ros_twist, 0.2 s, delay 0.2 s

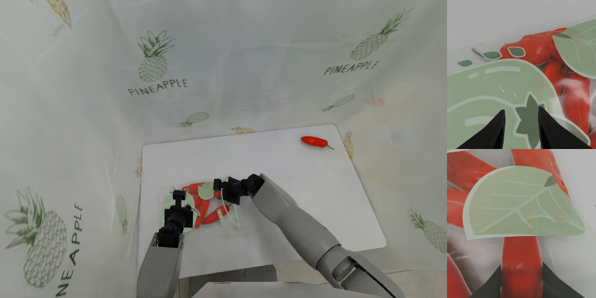R 438 71 33, 5 67 -74, 100 -8 0, 30. L 373 212 81, 64 -5 -77, -8 -100 0, 31. Base. Camera 162 58 964, 47 0 -88, 0 -100 0

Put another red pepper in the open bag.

right_twist: {linear: {x: -0.002, y: -0.001, z: -0.005}, angular: {x: -0.02, y: 0.01, z: -0.01}}
right_gripper: {position: 0.000}
left_twist: {linear: {x: 0.000, y: -0.002, z: -0.001}, angular: {x: 0.00, y: 0.00, z: 0.00}}
left_gripper: {position: 0.031}
cmd_vel: {linear: {x: 0.000, y: 0.000}, angular: {z: 0.00}}
